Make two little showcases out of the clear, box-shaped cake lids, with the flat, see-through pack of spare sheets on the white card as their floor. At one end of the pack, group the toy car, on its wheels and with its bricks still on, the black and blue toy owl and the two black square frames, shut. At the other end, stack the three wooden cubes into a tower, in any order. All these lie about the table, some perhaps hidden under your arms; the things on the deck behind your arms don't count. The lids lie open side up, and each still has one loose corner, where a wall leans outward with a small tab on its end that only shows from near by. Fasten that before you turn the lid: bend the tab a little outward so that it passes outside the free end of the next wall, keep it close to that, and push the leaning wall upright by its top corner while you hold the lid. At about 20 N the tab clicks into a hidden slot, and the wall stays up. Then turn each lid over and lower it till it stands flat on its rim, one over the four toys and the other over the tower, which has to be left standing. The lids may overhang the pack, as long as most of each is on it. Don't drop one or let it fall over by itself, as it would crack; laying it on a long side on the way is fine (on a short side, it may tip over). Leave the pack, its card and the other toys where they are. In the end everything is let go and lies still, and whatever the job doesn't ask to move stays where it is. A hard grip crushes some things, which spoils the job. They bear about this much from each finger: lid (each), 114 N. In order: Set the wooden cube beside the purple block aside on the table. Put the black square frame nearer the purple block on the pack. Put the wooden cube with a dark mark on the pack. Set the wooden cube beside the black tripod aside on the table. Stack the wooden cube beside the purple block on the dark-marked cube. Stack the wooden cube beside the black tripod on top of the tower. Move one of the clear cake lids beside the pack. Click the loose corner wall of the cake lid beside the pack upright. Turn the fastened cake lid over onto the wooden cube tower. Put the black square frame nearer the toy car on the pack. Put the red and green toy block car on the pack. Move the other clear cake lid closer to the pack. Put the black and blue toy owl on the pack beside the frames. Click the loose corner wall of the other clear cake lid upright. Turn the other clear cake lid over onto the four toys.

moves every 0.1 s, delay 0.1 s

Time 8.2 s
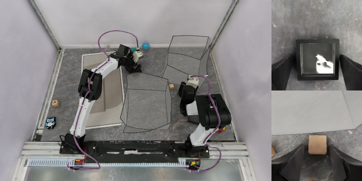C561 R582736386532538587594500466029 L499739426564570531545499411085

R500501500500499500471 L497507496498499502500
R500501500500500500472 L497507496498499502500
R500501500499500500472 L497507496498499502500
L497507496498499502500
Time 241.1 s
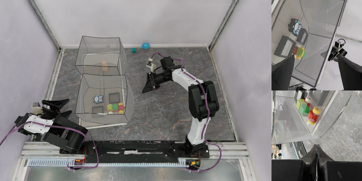C561 R509714369413549496543578545000 L410704343532536587508407536078

R500504501
R500504501
R500504501
R500504501
R500504501
R500502501
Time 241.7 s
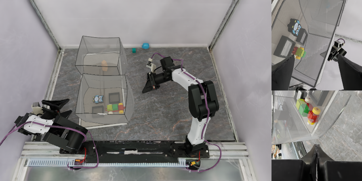C561 R509715369413550496543579545000 L410704343532536588508407535078

hold
hold
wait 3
R500501500500500500540
R500501500500500500540
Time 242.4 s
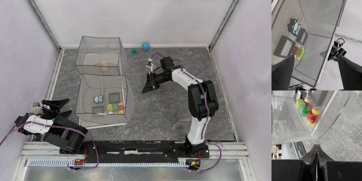C561 R509715370413550496543579545003 L410704343532536588508407535078

R500501500500500500540
R500500500500500499540
R500501500500500499540
R500500500500500500529
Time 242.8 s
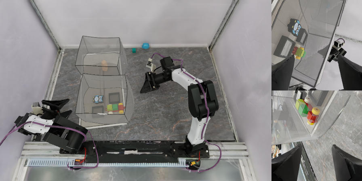C561 R509715370413550496543578545066 L410704343532536588508407535078

R501501500500501499508
hold
hold
hold
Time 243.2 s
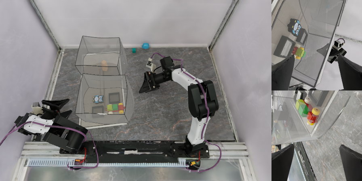C561 R509715370413550496543578546084 L410704343532536588508407535078

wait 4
R501501498
R501501498
hold
hold
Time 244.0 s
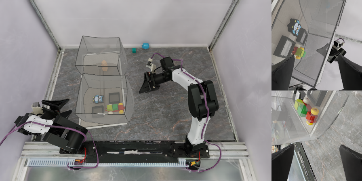C561 R509715370414550497544578545084 L410704343532536588508407535078

R500498499
R500498499
R500498500
R500497500
R499497500
R499497500
R499497500
R500498500
R500498500
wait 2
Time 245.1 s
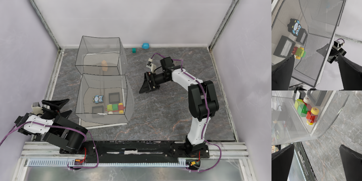C561 R509715370414550497544578544084 L410704343532536588508407535078

hold
hold
hold
hold
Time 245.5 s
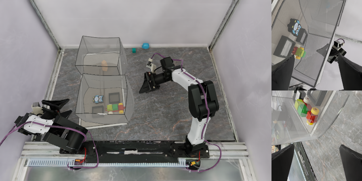C561 R509715370414550497544578544084 L410704343532536588508407535078

hold
hold
hold
hold
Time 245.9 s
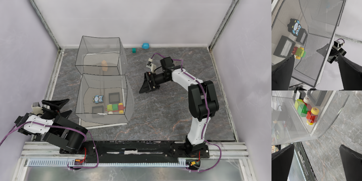C561 R509715370414550497544578544084 L410704343532536588508407535078

hold
hold
hold
hold
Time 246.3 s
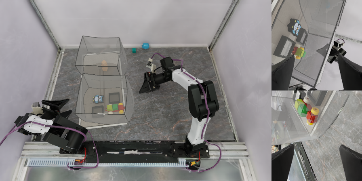C561 R509715370414550497544578545084 L410704343532536588508407535078

done
